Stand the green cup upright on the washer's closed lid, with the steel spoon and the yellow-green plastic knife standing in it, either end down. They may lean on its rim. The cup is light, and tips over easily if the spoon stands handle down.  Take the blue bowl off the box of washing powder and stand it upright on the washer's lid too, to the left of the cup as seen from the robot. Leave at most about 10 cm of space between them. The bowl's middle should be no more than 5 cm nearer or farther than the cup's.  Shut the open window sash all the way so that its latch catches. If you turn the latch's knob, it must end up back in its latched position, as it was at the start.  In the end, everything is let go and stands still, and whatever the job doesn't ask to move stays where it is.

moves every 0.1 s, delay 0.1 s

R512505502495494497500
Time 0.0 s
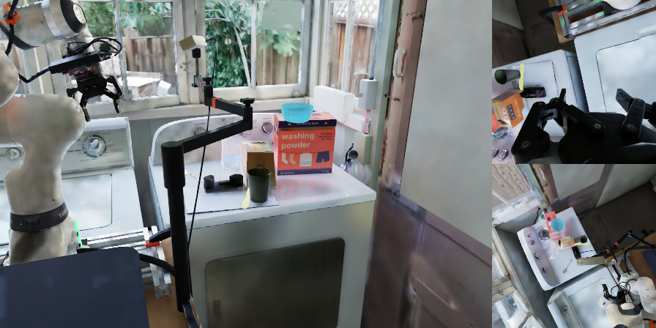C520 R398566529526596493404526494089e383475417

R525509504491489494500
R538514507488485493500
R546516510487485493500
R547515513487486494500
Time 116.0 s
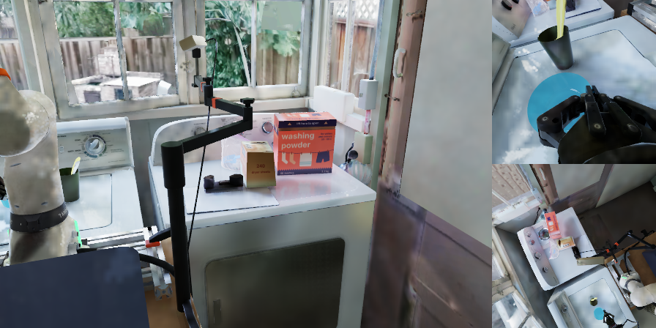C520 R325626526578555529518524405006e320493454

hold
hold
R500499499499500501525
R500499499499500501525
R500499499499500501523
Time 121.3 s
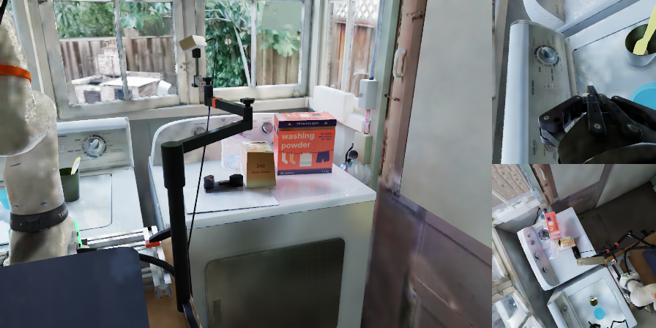C520 R322595571544574551515550414000e352472468

R492483535504495509500
R493481537504495510500
R491479539505494511500
R491475546506493512500
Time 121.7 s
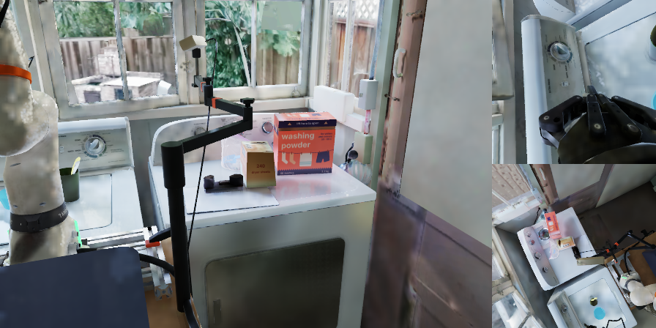C520 R321591581534576555513555417000e355472470

R493480537505494509500
R494474544506493511500
R492469553507491513500
R492459563510490516500
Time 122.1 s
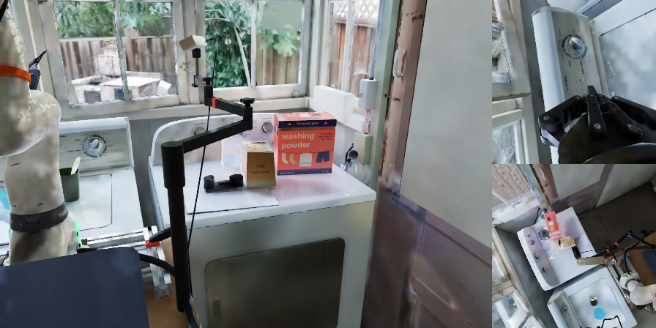C520 R320585592523576561508560421000e358471472

R495453570511490516500
R496450570512490515500
R494449568513491514500
R491448565514491514500
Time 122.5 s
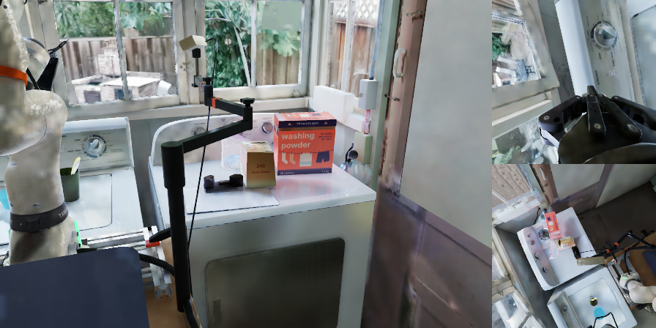C520 R321571609503573569501569427000e360472476

R490447562514492513500
R490445559514493513500
R492443556514493513500
R493440553515494512500
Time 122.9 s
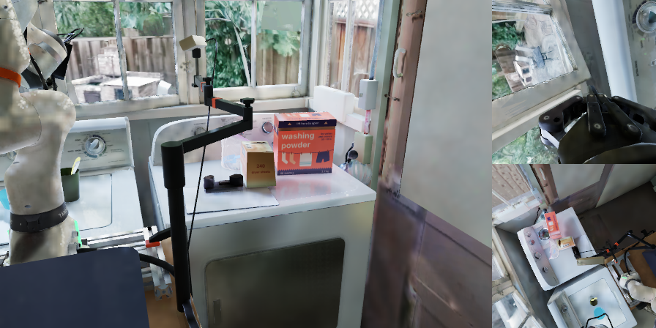C520 R320554625487562577491577437000e362473482

R495438550515495512500
R493447551514495513500
R489457554514495513500
R491477543510496509500
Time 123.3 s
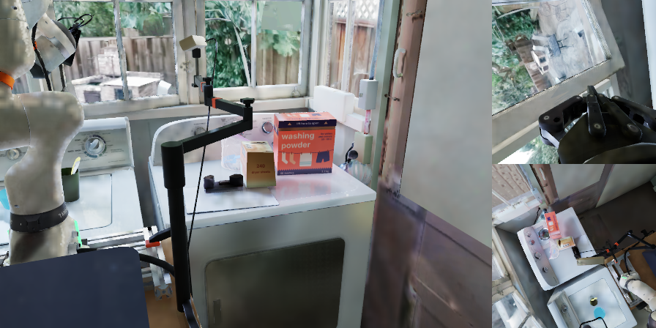C520 R319535638476548584482583447000e366474487

R493495533506497505500
R493508523503498503500
R492511516502498501500
R494510513
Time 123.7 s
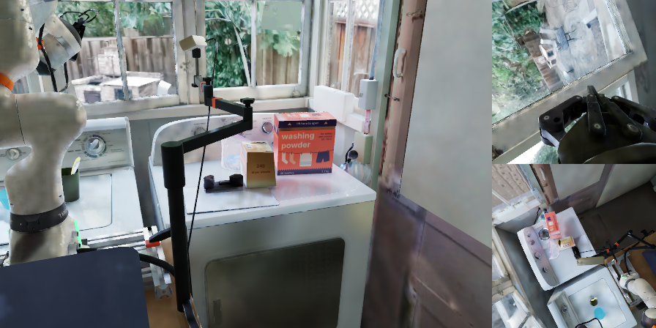C520 R319529644472542586478585452000e368476492

R495509512
R497509510
R499507508
R500503505
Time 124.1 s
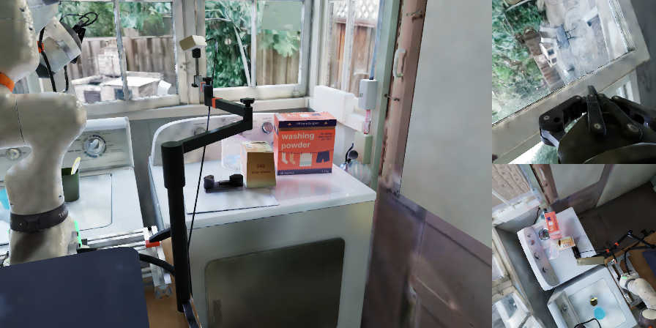C520 R317531647471541586478585452000e367478495

hold
R500498499
R500498498
R500499497
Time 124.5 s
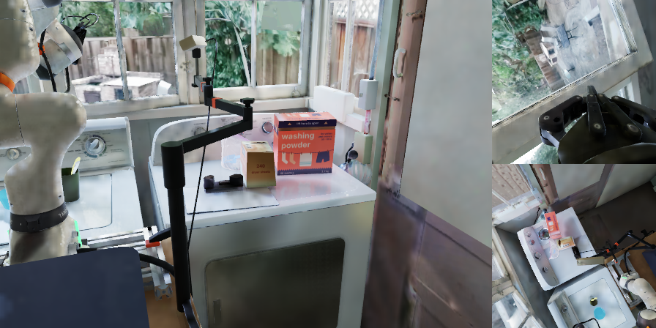C520 R317532648470540587479586453000e367479497

R500500497
R500500497
R500500497
R500500497
R500500497
R500500497
R501500497
R501500497
R502501497
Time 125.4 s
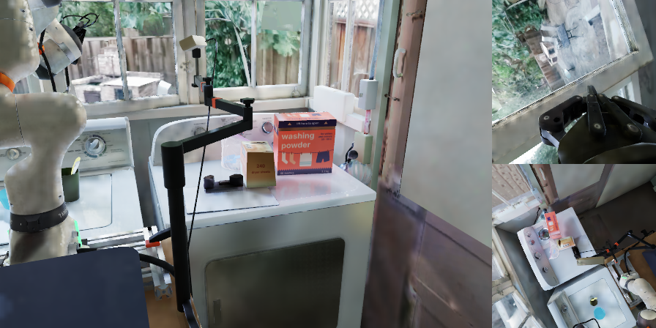C520 R317531648470540587479586453000e367479496

R502501498
R502501499
R502501499
hold
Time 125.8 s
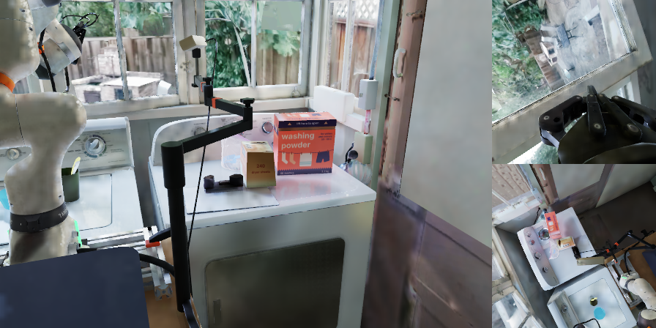C520 R317531647470540587479586453000e367479496

hold
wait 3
R492500507
R485499514
R483499518
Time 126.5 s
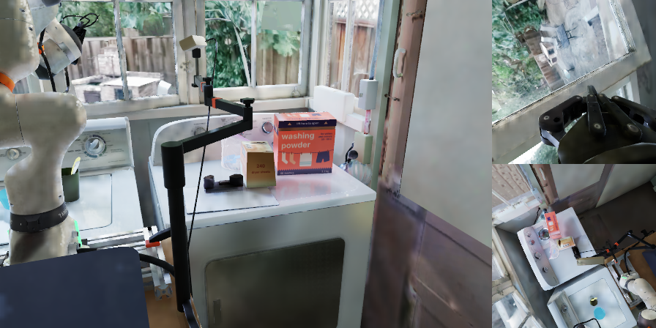C520 R317532647471541586479585453000e367479496

R483499522
R486500523
R490502524
R491502526502500502500
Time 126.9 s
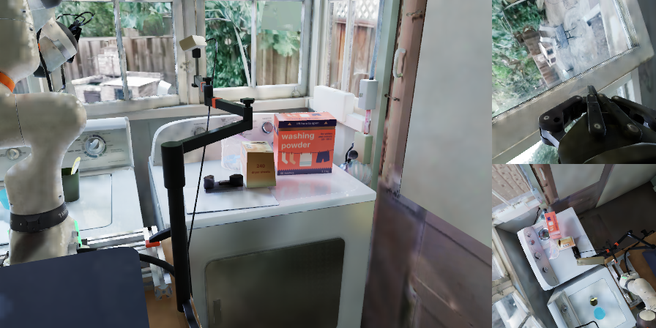C520 R313531649471542586480585452000e366480497

R490501528502500502500
R487501533503500502500
R484501538504500502500
R480501546505500503500
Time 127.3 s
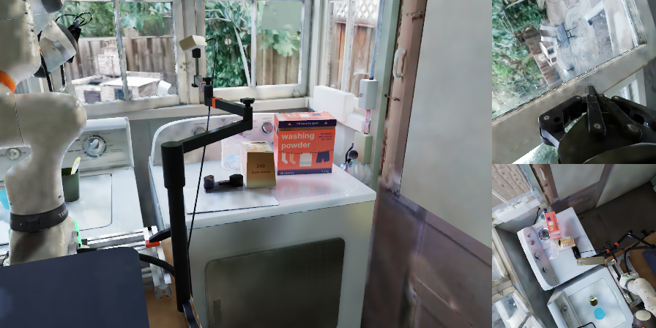C520 R310531654471541587479586453000e365483501

R477501554506500503500
R477501554506500503500
R478501554506500503500
R481501551506500503500
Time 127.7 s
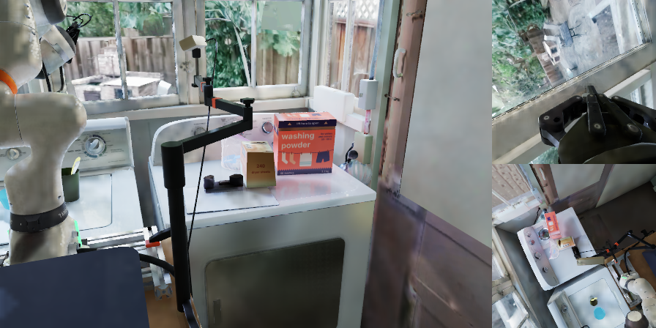C520 R305531663470537588478587456000e362490509

R484501548506500502500
R488501543505499502500
R491501537505499502500
R495500532504500502500
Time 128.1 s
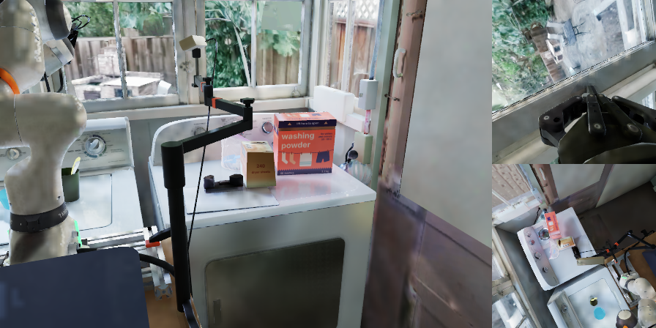C520 R300531672470534589478588458000e360499516

R498500528504500502500
R499500523503501502500
R500500520503500502500
R501500519502500502500
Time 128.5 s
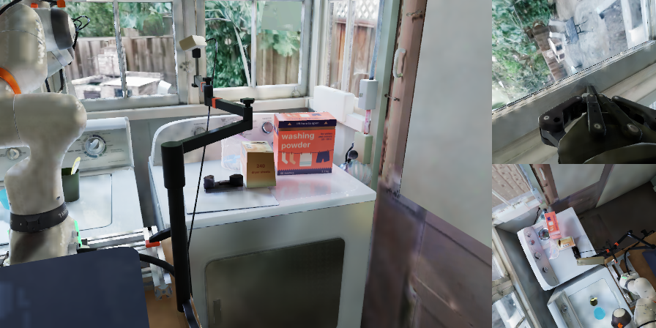C520 R298531677469532589477589460000e360504520

R501501517502500502500
R502501517502501502500
R503501515502501502500
R503501515502501502500
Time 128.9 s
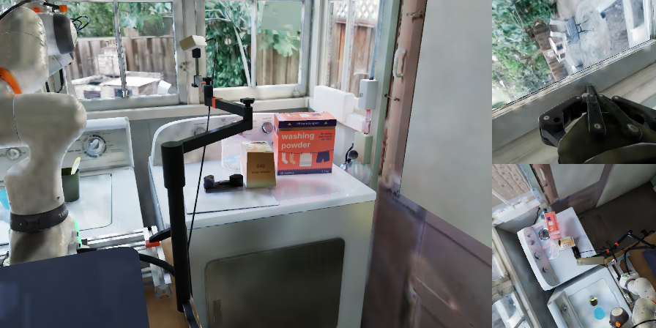C520 R298531679469532590477589461000e360507522

R503502514
R503502513
R503502513
R503502512
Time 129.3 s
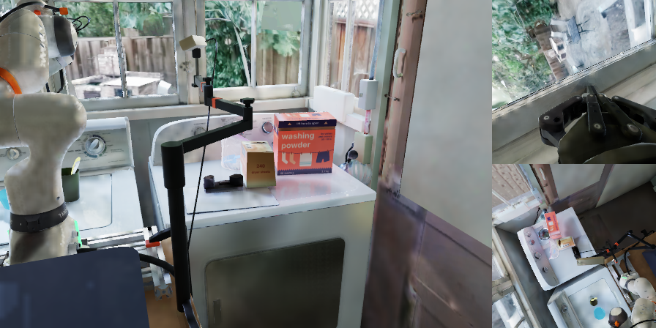C520 R297531680469531590477589461000e359508523

R503502512
R503502512
R503502512
R503502512
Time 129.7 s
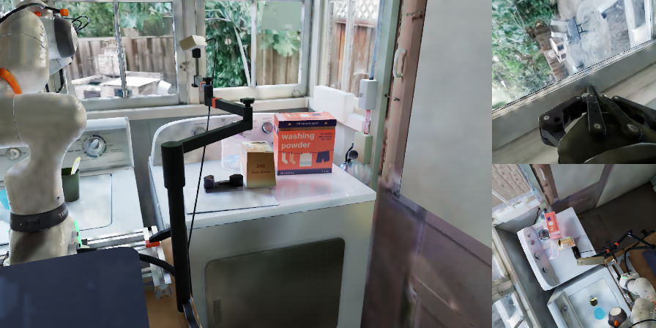C520 R297531681470531590477589461000e359509523

R504502512
R504502511
R504502511
R504502511
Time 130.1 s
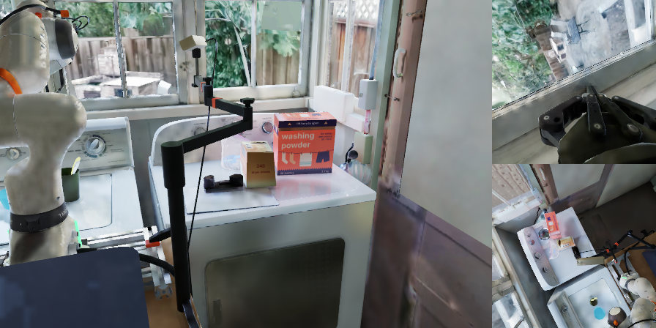C520 R297531681470531590477589461000e359510524

R504502510
R505502509
R504500507
R503498504
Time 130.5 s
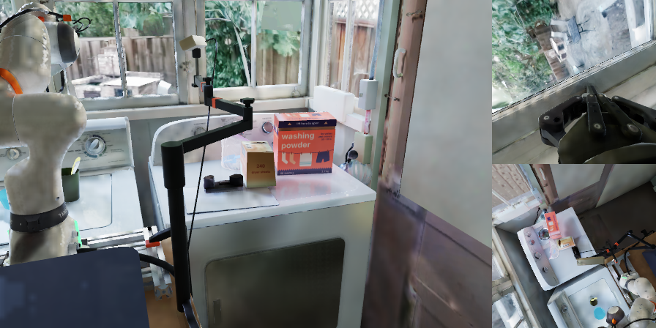C520 R298532683469531590476589462000e360513525

R501497501
R499497499
R499497499
R499497499
R499497499
R499497499
R499497499
R499497499
R499497499
R499497499
R502495488
R506494477
R509484465
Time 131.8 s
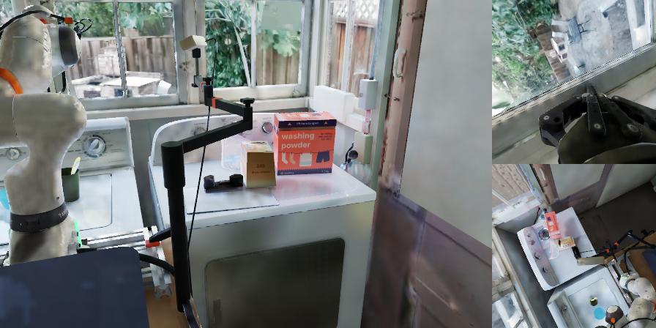C520 R298532684469529591476590463000e360513525

R513476455
R518468446
R523464440497501501500
R522475449496501502500
